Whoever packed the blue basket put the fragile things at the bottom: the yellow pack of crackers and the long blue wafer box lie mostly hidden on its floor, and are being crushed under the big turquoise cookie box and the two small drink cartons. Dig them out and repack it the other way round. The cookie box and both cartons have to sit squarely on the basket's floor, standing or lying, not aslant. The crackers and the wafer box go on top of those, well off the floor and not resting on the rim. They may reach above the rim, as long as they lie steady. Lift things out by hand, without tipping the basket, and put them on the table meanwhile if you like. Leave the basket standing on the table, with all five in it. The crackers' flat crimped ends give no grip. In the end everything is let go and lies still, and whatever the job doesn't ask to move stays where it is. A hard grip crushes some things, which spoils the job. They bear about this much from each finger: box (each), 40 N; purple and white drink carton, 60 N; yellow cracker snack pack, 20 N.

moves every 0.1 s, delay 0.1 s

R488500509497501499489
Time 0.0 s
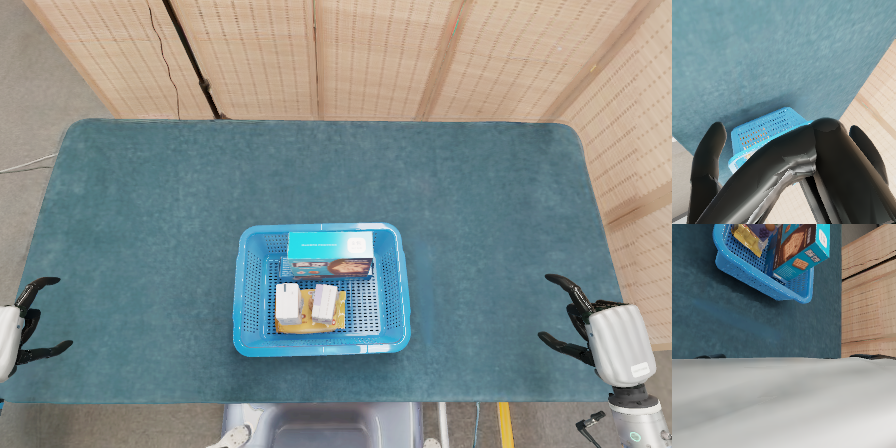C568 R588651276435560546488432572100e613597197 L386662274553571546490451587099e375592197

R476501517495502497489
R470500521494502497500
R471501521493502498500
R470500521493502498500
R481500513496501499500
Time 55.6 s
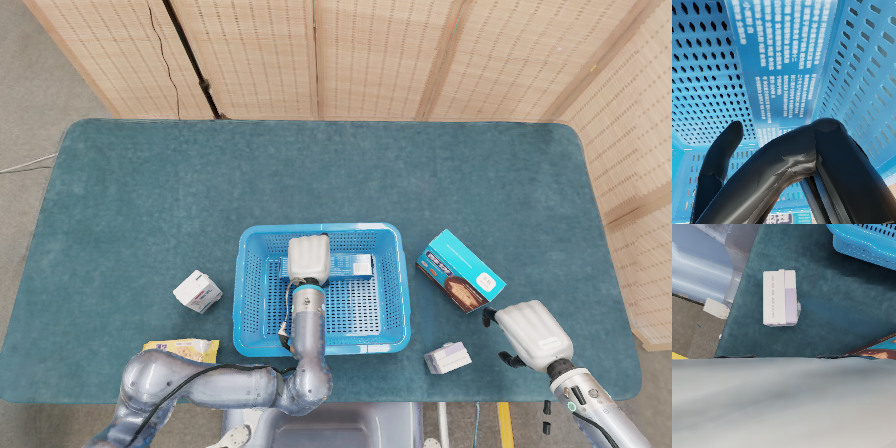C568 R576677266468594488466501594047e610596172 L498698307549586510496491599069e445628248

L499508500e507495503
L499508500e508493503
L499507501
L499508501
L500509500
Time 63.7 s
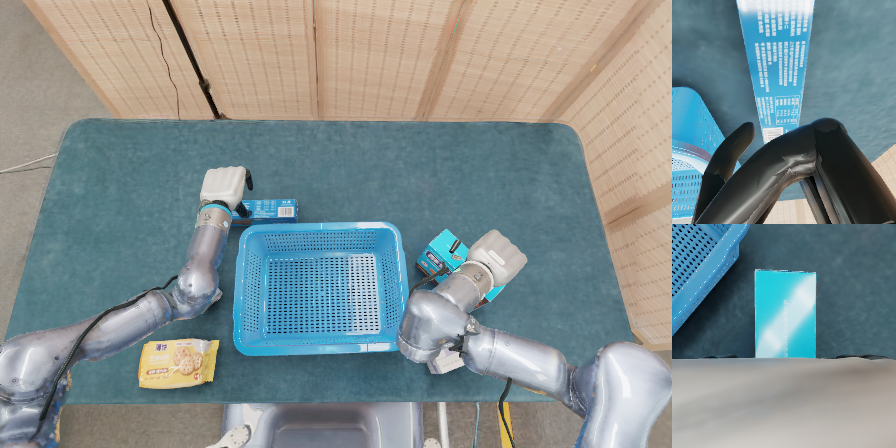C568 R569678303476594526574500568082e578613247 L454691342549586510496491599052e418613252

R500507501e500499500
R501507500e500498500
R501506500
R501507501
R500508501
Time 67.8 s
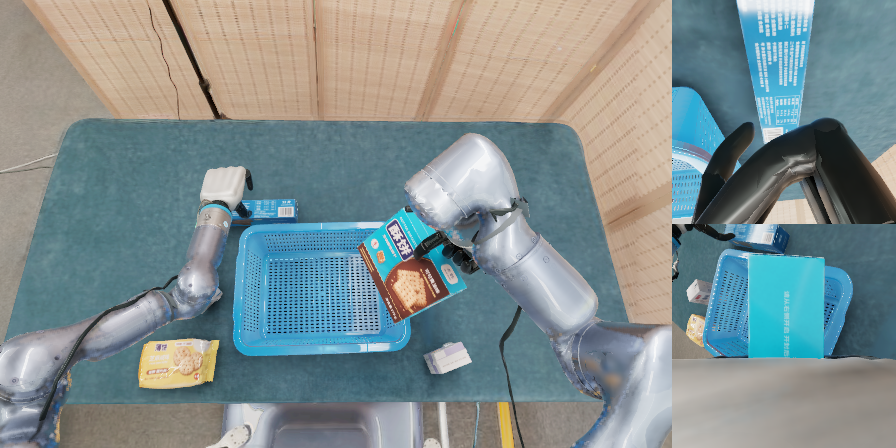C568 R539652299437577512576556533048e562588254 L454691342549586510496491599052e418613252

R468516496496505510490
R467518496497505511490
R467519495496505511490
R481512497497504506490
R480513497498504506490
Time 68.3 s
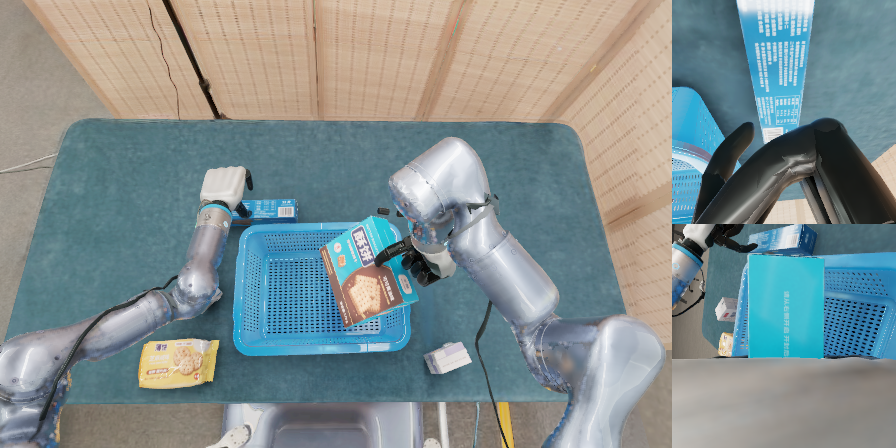C568 R524659297426566514568570522048e557593256 L454691342549586510496491599052e418613252

R473517497498505509490
R468522495497505511490
R481514497498503507490
R482515497498503507490
R476519498498506509490
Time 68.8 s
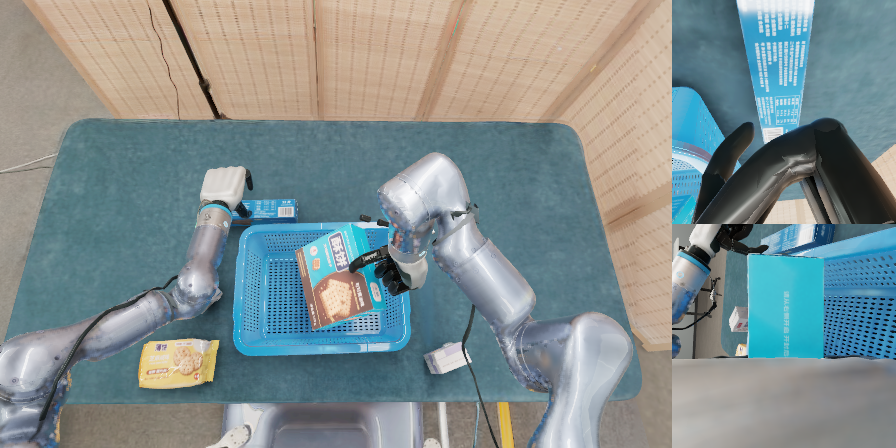C568 R513667296420557518559579515048e555599256 L454691342549586510496491599052e418613252

R470524496497506511490
R481515496498503507490
R483516497498504507490
R477522498499506510490
R473526496498507512490
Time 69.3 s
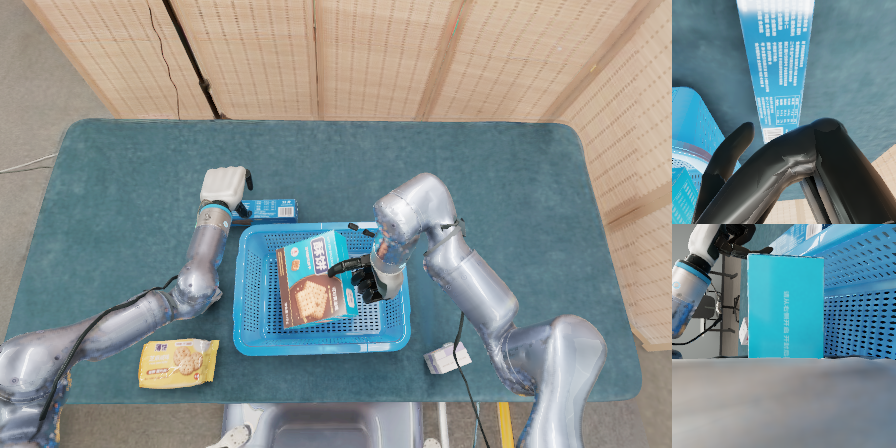C568 R502676295414545524548587508048e555607255 L454691342549586510496491599052e418613252

R477526496498506511490
R482523497499506510490
R486520497499505509490
R491512499500503506490
R496511499
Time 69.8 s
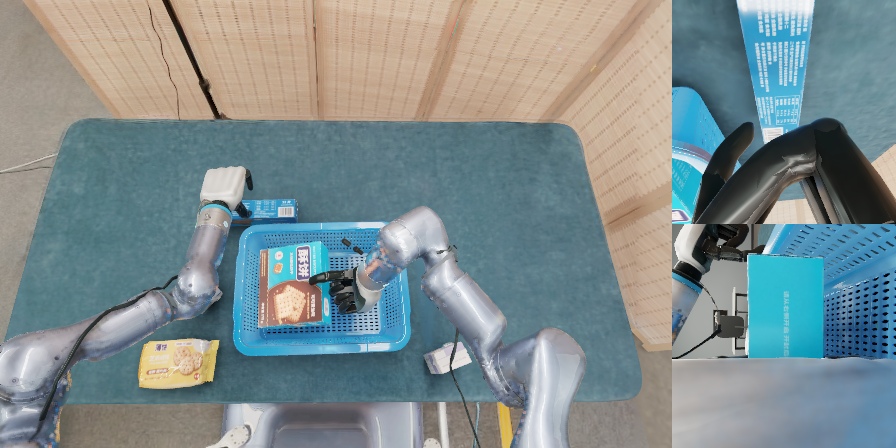C568 R493688294411531532534594502048e557618251 L454691342549586510496491599052e418613252

R498512500
R499513499
R499510499
R499508499
R500508500
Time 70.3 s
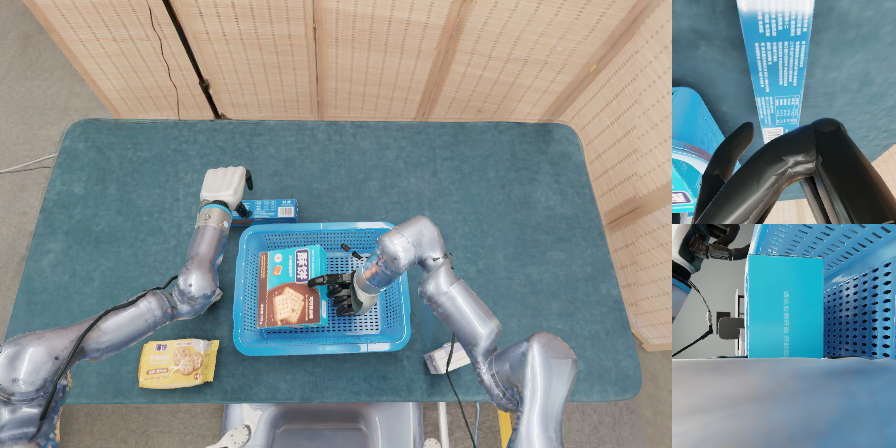C568 R492692294410530533532595502048e557621250 L454691342549586510496491599052e418613252

R500508500
R500508499
R499507499
R500504500
hold
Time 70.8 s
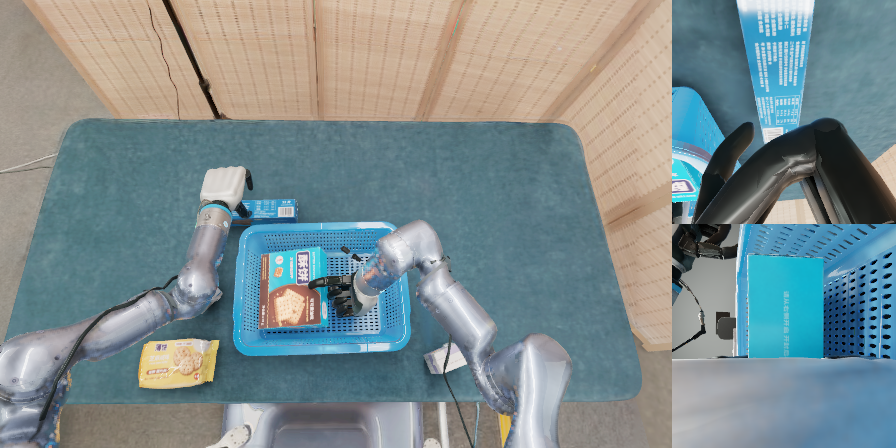C568 R493696294410530533532595502048e556623250 L454691342549586510496491599052e418613252

hold
hold
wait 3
R499500499500500500532
R499500499500500500532
R499500499500500500517
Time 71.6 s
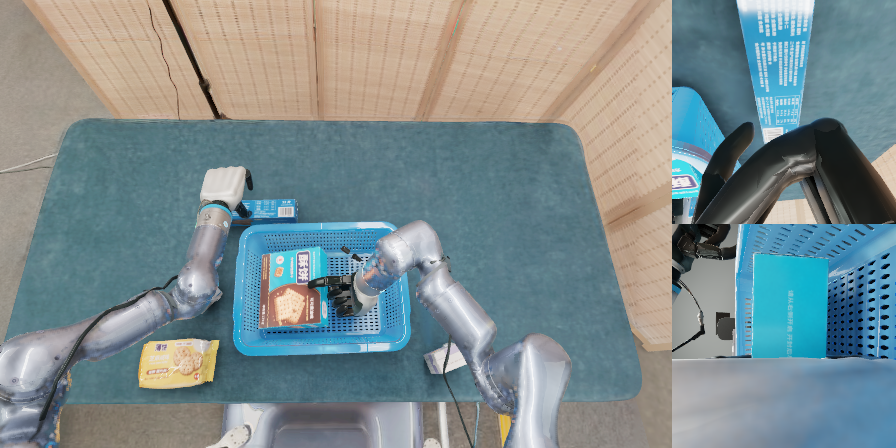C568 R493696294410530533532595502060e556623250 L454691342549586510496491599052e418613252

R500500500500500500505
hold
hold
hold
R500503499500501495513
R501506499501502490513
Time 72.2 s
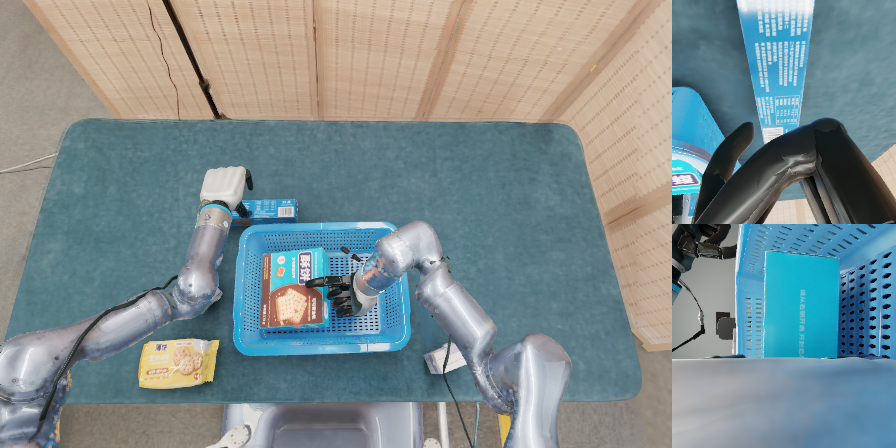C568 R492696294411531534533594502070e555622250 L454691342549586510496491599052e418613252

R501504498502501487515
R501500498502500485511
R503499499503500485511
R505500499503501485509
R507502499502500488508
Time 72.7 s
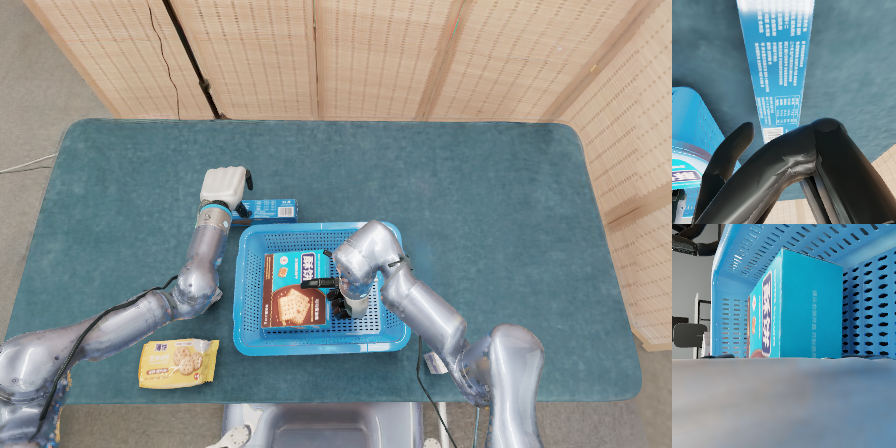C568 R493697293422549538554584503088e547618252 L454691342549586510496491599052e418613252

R506502500501500492505
R509502501501501493500
R508502501502501493500
R505501501501500496500
R502501500
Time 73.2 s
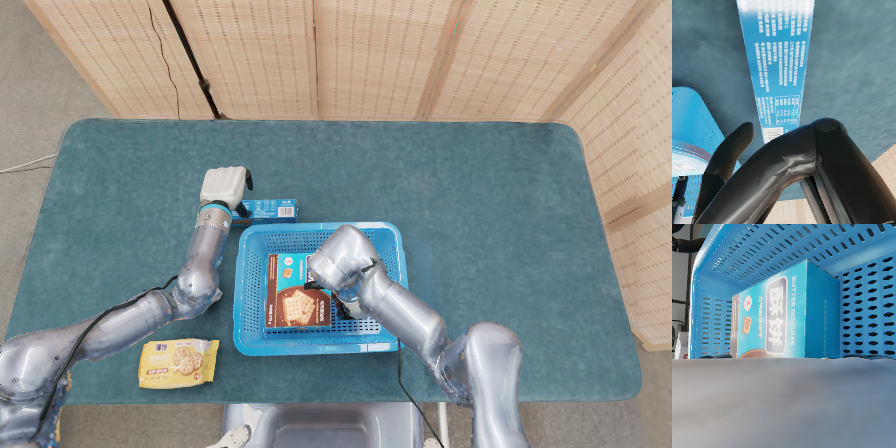C568 R496698293429558540565576504091e541616252 L454691342549586510496491599052e418613252

R502500501
hold
hold
hold
R504498499500495499500 L491495493499505501540
R507495497500489498500 L481491487498510502540
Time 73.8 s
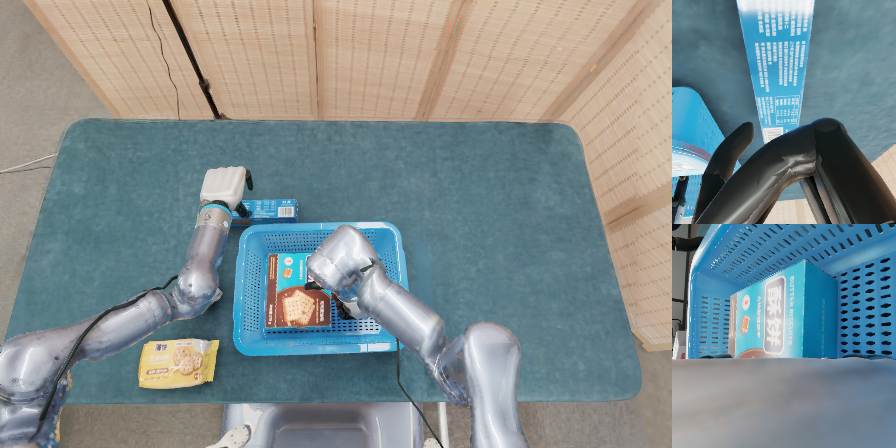C568 R496698293429559539565576505091e541616252 L454690341550586509498491600062e416612251

R509494497500488497500 L474488480499512504523
R509494497500488497500 L477488474499513504508
R508494498500488497500 L482489472498513503505
R509494498500489497500 L482490471499512503500
R508494498500489497500 L484489469499512503500
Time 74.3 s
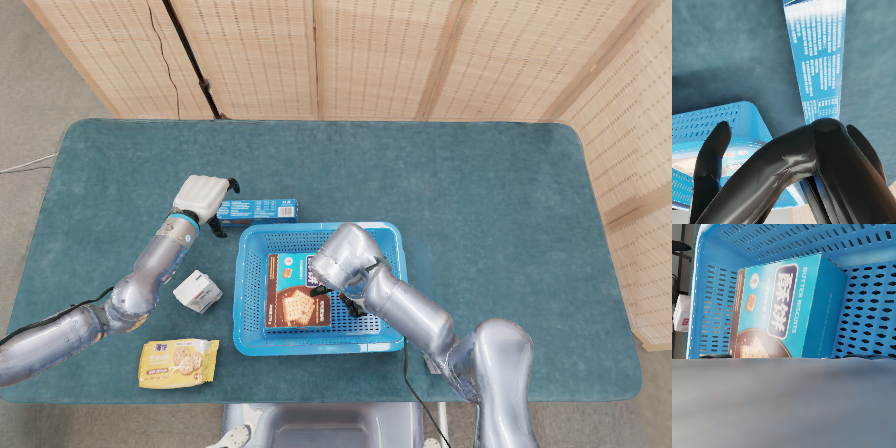C568 R500695291425562522566573520091e544614253 L445684330546589496520494598092e400603244

R508494497500489497500 L485490467499512503500
R506496499500493498500 L489493480500508502500
R506497499500493498500 L490496478500508502500
R508496498501490498500 L489494471500511503500
R508495497501488498500 L485495466499512503500
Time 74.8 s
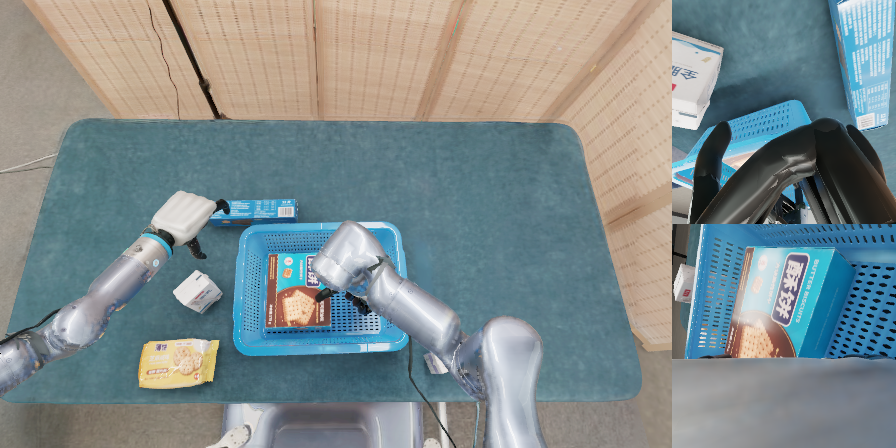C568 R502693289424565508564570531091e545612254 L439681316540591487538496592092e388599232

R507497499500493498500 L489497479500507502500
R507496499501493498500 L490499478500508502500
R508495497501489497500 L489500471501512503500
R509495497501488497500 L485502466500512503500
R510494497501486497500 L487506467500514503500
